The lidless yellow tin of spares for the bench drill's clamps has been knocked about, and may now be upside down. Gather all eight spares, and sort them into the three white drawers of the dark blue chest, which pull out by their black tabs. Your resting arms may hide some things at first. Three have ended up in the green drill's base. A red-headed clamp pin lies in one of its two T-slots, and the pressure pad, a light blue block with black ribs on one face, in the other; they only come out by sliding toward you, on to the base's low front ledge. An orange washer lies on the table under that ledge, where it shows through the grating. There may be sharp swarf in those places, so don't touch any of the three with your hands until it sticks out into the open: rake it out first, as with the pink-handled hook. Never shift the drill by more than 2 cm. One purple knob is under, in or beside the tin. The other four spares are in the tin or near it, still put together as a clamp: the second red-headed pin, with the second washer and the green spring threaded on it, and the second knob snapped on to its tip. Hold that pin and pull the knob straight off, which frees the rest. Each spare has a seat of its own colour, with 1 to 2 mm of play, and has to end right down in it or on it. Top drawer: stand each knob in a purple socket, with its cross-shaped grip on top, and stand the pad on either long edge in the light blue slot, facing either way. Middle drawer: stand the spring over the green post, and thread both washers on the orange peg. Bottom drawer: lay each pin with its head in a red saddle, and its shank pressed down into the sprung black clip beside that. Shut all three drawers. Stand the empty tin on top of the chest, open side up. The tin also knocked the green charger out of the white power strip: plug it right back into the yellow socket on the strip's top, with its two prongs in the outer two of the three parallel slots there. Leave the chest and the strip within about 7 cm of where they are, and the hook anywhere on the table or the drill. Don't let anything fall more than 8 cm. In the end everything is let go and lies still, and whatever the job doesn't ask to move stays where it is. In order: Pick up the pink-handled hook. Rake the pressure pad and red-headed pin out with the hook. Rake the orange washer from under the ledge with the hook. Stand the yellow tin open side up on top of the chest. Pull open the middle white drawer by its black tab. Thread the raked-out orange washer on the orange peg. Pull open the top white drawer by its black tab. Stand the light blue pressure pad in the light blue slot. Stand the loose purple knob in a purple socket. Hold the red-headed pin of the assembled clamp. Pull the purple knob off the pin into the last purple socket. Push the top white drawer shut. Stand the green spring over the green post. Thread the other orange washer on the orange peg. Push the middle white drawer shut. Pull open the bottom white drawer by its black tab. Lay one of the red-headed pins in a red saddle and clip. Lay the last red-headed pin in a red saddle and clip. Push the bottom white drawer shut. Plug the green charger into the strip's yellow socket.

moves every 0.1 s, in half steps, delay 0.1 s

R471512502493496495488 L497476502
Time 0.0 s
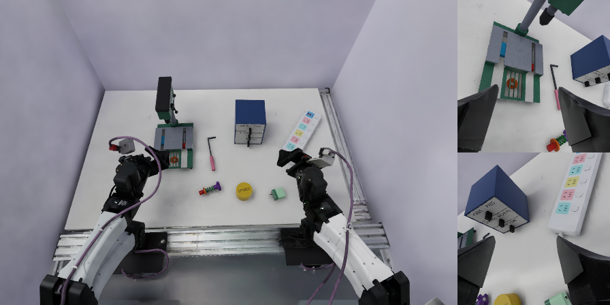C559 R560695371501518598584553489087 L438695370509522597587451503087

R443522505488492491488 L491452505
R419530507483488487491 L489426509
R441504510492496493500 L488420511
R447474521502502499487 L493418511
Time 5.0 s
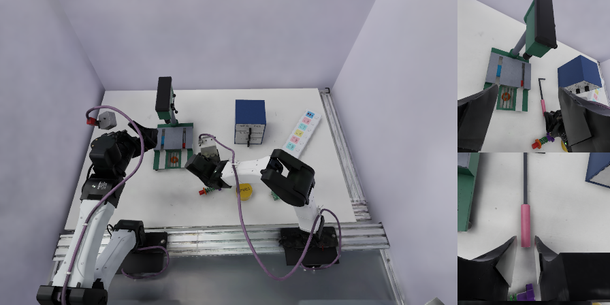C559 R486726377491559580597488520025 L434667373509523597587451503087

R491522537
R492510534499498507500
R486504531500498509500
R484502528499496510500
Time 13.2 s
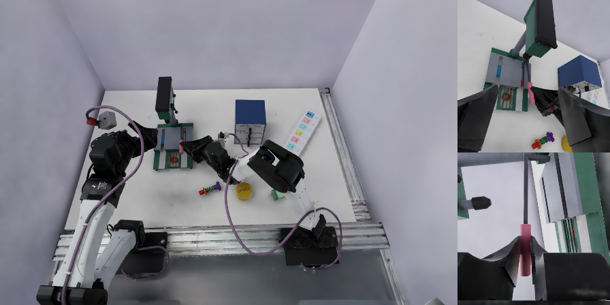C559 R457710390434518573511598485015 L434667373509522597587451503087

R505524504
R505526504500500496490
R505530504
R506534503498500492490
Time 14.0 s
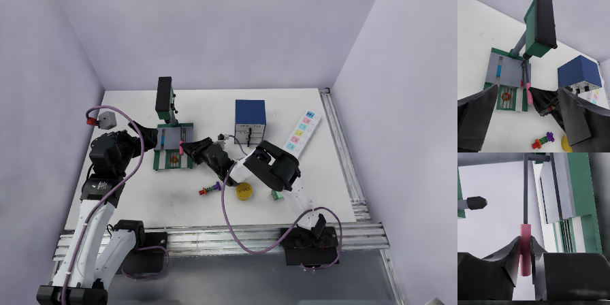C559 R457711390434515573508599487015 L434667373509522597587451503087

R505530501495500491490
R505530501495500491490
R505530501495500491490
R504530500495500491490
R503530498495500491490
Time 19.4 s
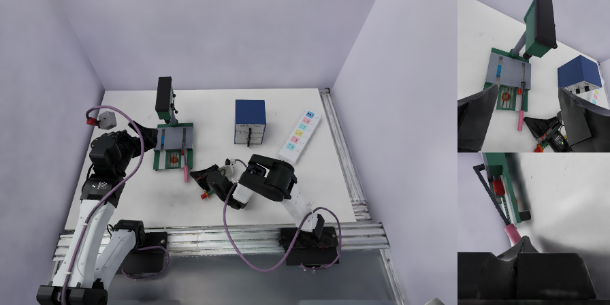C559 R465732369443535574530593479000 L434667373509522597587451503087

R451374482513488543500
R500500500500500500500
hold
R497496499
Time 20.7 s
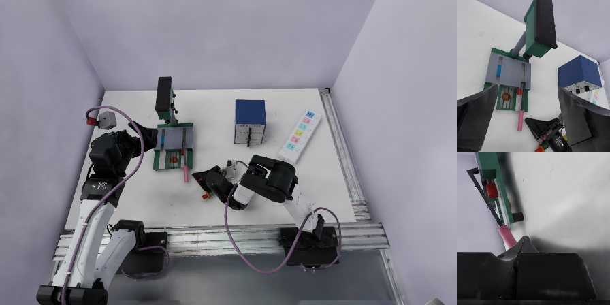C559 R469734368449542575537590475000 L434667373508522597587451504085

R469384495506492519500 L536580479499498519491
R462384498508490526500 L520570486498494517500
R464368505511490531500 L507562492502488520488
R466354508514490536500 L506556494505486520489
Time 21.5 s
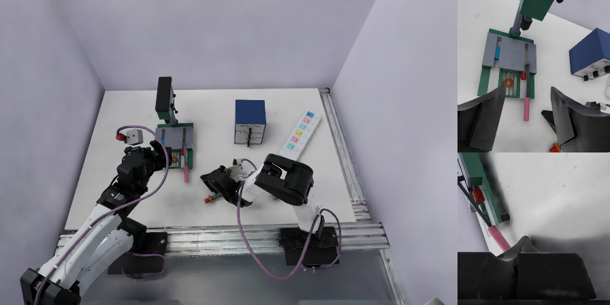C559 R476734367456553573548582469000 L444683368507526596593463503065

R432354514520488551500 L486502503504492502500
R432354514520488551500 L489506501502494503500
R434356513519490549500 L493508499
R437366515520492546500 L496508500
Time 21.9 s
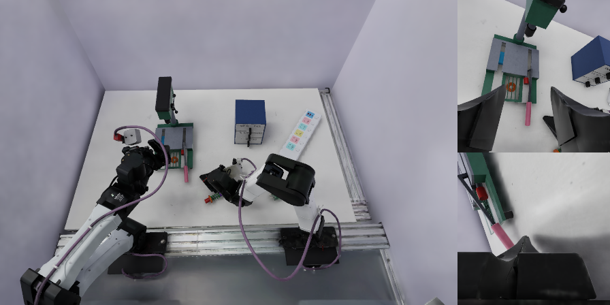C559 R475730366453551572545584471000 L442683369504524597593464505065

R455372519518494540500 L512532493498500508500
R464400518514496533500 L514528492499500507500
R506418519512498525500 L524552486498500513489
R538432522511500519500 L529558486500496516489
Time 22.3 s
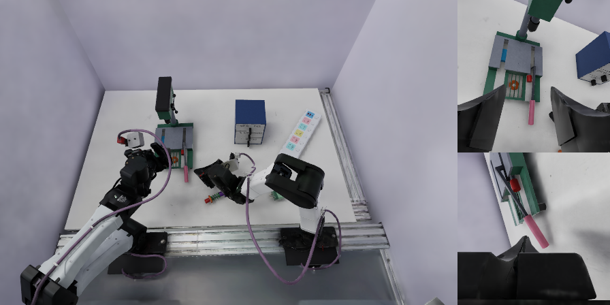C559 R471718368446543572537590475000 L444688367503525597594468505063

R566440520509500516500 L531572485500494521491
R555458512507500512500 L522554490500494516500
R555464508507498512500 L514550492502490515488
R556470505505496509500 L517544493505488513489
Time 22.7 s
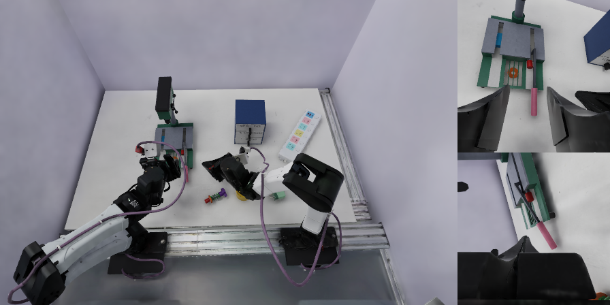C559 R480711371445539574533591476000 L449699365502528596597478505051

R576472505506496506500 L525560488504488516492
R560470508507498508500 L522552490501492513500
R556470505507496508500 L516546491504488511494
R558478501505494504500 L520542491508488507494
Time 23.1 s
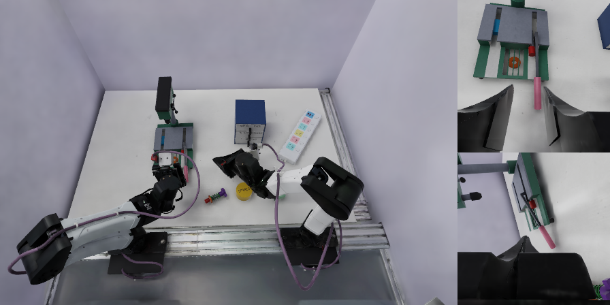C559 R491706373445537575531592477000 L453710362498530596599491505042

R573484502 L528552489508488509500
R559482503 L524548489504490507500
R544484500504496502500 L515536494506488503500
R534496495501494502500 L514518497509488495500
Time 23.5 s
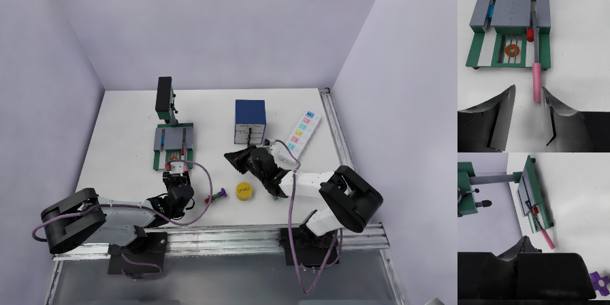C559 R502702375446536576530593477000 L457719360494529596600500507038

R536502495 L516522496508490498500
R533500497 L515524494504492500500
R526498497504496502500 L514516497506492499500
R518500495504494502500 L513510499505494497500
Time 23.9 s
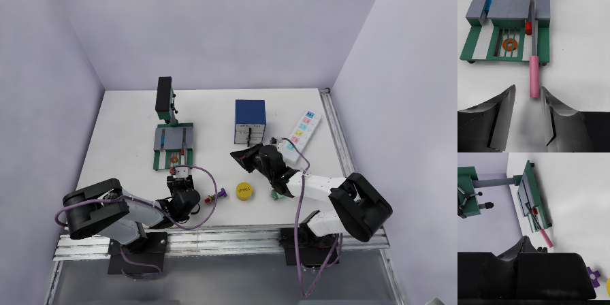C559 R508701376445537575530592476000 L459724358491527596600504508038

R516502496504496502500 L513508499505494497500
R515500498 L514506501503494498500
R513498499 L516506500503494498500
R515498498 L519506501503494498500
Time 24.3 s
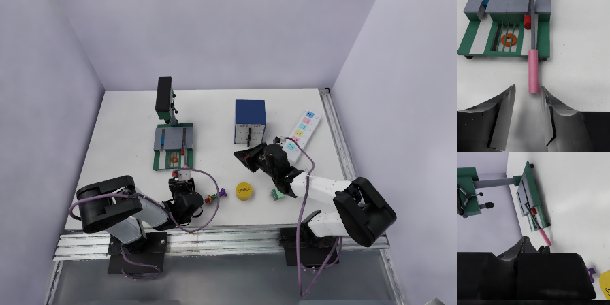C559 R511700376445538574531592476000 L459727358490526596599505509038

R511500499 L515502503503496498500
R503504498 L513498502502496496500
R499504498 L509494504502496496500
R497504499 L509494504502496496500
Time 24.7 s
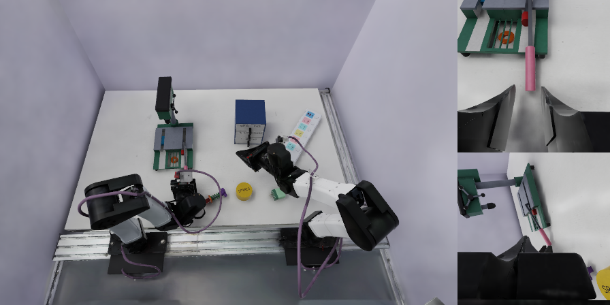C559 R512700376445538574531592476000 L460728357490526596599505509038

R497506499 L509494504
R497504499 L509494504
R498502501 L506496503
R496494505505498504500
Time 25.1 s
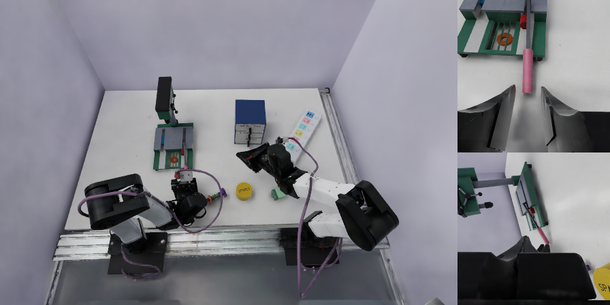C559 R512702375445539574531592475000 L462726358489525596599502511038

R494490506506498503500 L496506498
R496488505506500503500 L496506498
R498490504 L499504498
R499494503
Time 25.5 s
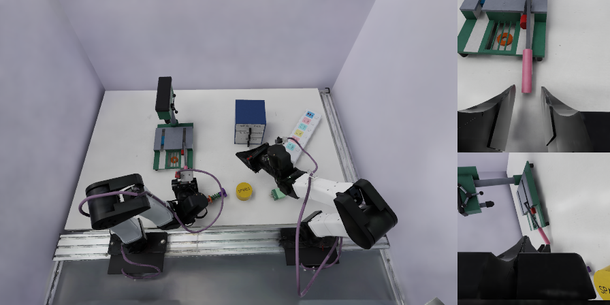C559 R512700376443536574530593478000 L462727358488525596599504511038

hold
R502504499
R501504497
R501504497
R501504497 L497502515
R501504497 L493502527
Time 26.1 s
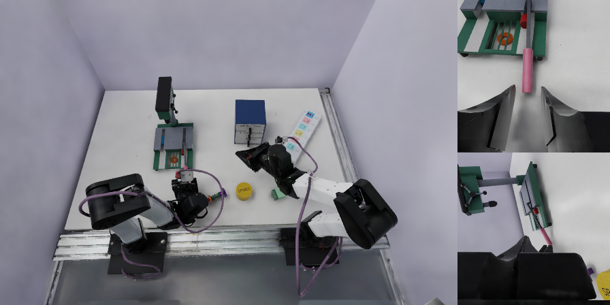C559 R512700376443535574529593479000 L462727358488525596599504511038

L493502536
L493500536
L502500524498506497500
L506502519498508497500
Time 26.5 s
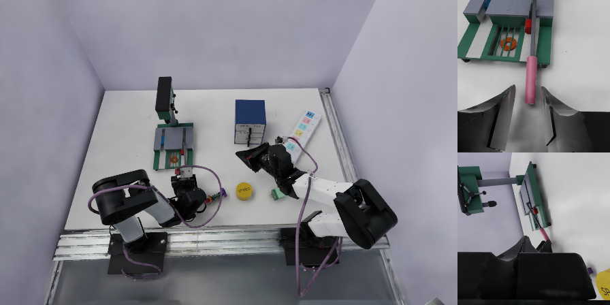C559 R512700376443535574529593479000 L460728363485525596599505514038

L505504518498508497500
L503506521498506497500
L503506521498506497500
L506502522500508496500
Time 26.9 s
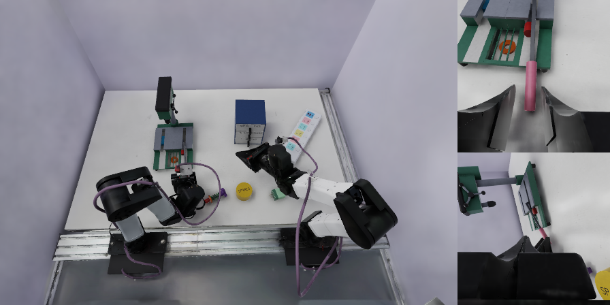C559 R512700376443536574530593478000 L459729365485525596599505514038

L508500518500508496500
L511498515500508496500
L510496510500508496500
L511496507500506496500
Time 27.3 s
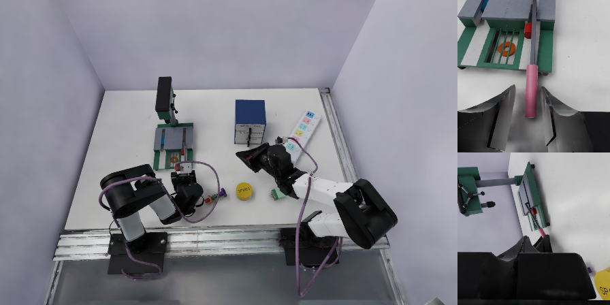C559 R512701376444536574530593478000 L459729366486526596599505513038

L508496507500506496500
L508496507500506496500
L507496508501504497500
L505496504
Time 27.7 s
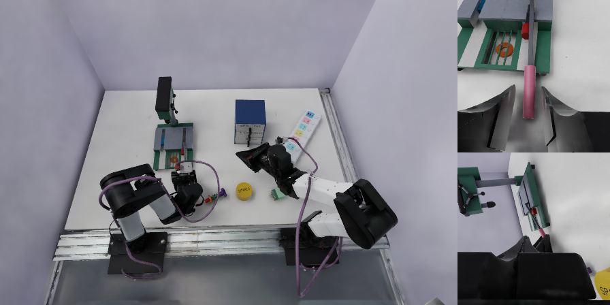C559 R512700376444536575530593478000 L460729367487526596599505512038

L504498502
hold
hold
hold
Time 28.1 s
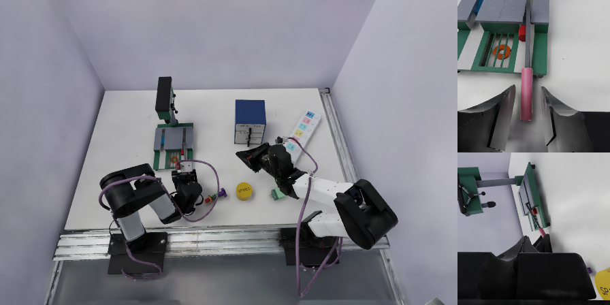C559 R512700376444536575530593478000 L460728367489526596599504511038

hold
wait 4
L499500498500500500462
L497500499500500500462
L497500499500500500474
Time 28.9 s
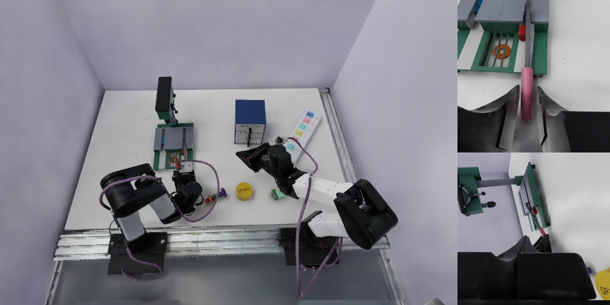C559 R512700376444536575530593478000 L460729367489526596599504511015

L499500498500500500486
L499500498500500500486
L499500498500500500486
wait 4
L492490493495500507490
L484482488489502513490
L486462492486502512490
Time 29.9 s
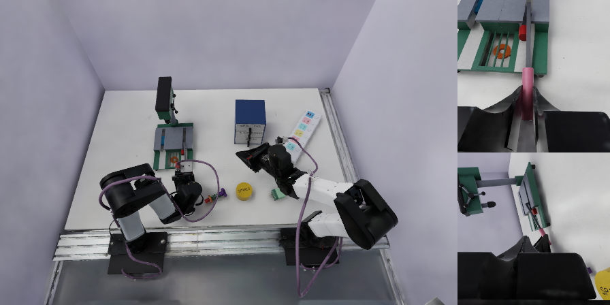C559 R512700376444536575530593478000 L460728367488527596599505511015

L489452497484504509490
L494454501482504508490
L497460502477508508490
L497466506471510505490
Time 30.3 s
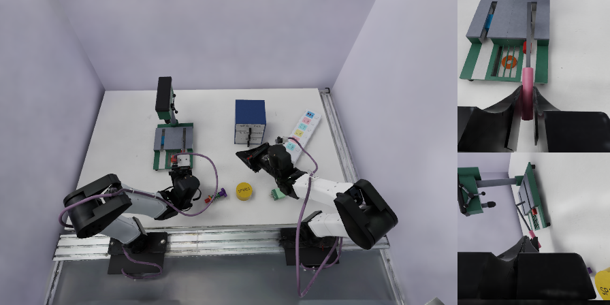C559 R512700376444536575530593478000 L459717368489529595599505510015

L497468511464512502490
L498466524466512496490
L502464531468512493490
L500486525471512494490
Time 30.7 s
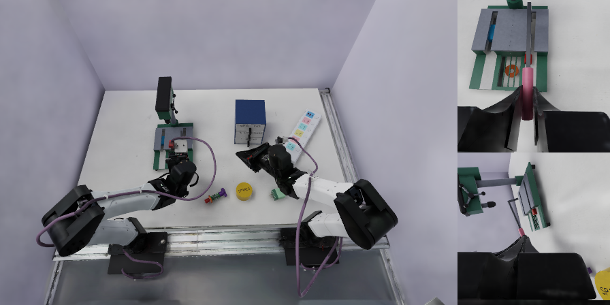C559 R512700376444536575530593478000 L458709373492540591600503508015

L503502517475510496490
L505512509480510497490
L505514509483508498490
L505510513486506496490
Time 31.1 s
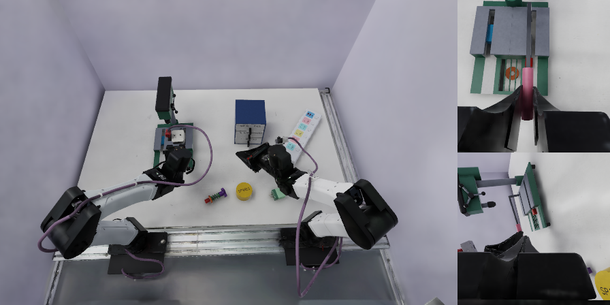C559 R512700376444536575530593478000 L457710375494549587600502506015

L505504518489506497490
L506500519491506496490
L509496516494506497490
L509494511496504498490
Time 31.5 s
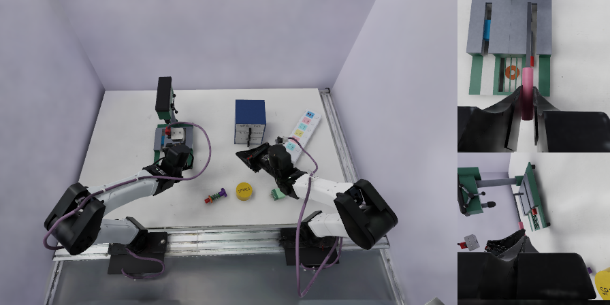C559 R512700376444536575530593478000 L456712377495553584600501505015

L510492506
L510492506
L508490507
L508490507
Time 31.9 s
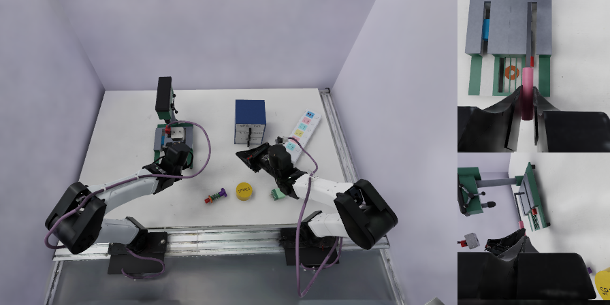C559 R512700376444536575530593478000 L456712377495554584600501505015

L508490507
L504496502
hold
hold
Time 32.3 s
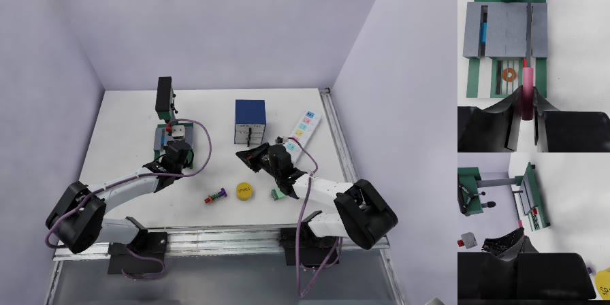C559 R512700376444536575530593478000 L457711378497554584600500504015

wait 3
L498508497486500499490
L496514493469502499490
L498514501476500498490
L503514505488500495490
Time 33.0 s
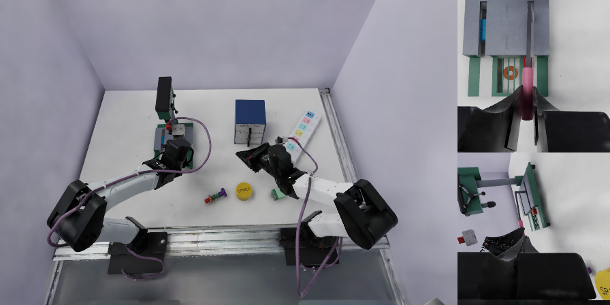C559 R512700376444536575530593478000 L456711379497560580600501504015

L505528497495500496490
L503530494
L501532495
L501532493
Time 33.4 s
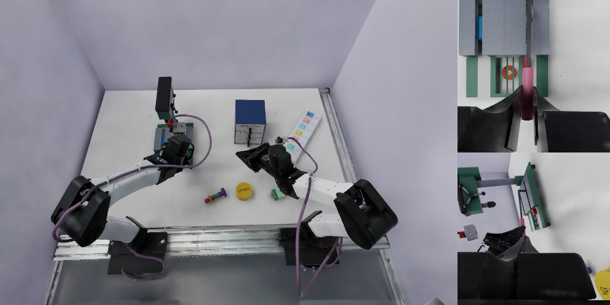C559 R512700376444536575530593478000 L457713379497562578600501503015

L501530493501498497490
L501528493
L501526493501498497490
L501522493
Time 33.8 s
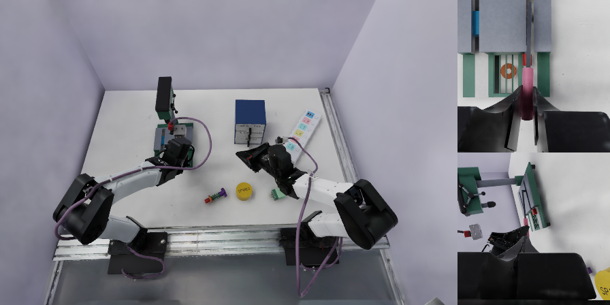C559 R512700376444536575530593478000 L457716379497562578600501503015

L498520492
L497520490
L497520490
L497520490
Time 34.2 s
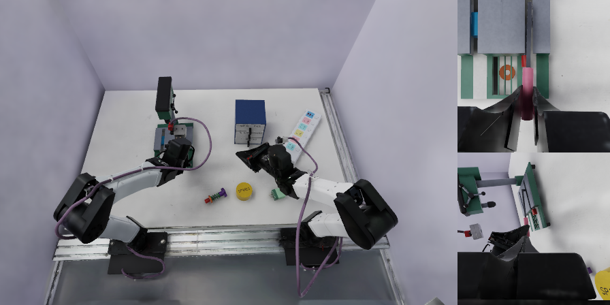C559 R512700376444536575530593478000 L457716380497562579600501503015

L497520490
L496518489
L496516489
L496514489494498501490
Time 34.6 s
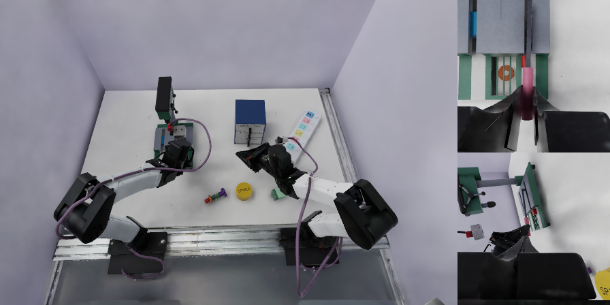C559 R512700376444536575530593478000 L457717380498561580600499503015

L497512490495498503490
L497510490495500503490
L496506493
L494504494
